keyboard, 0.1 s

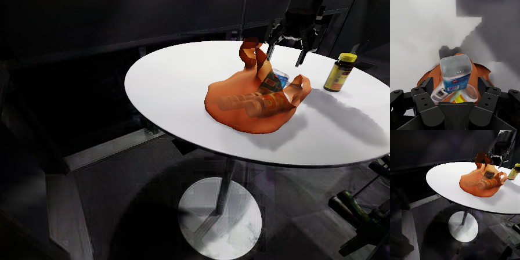R 247 162 522, -24 91 -35, 83 0 -55, 68. Camera 261, 2 62 78, 100 -3 0

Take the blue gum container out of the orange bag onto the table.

> a3 f12 s5
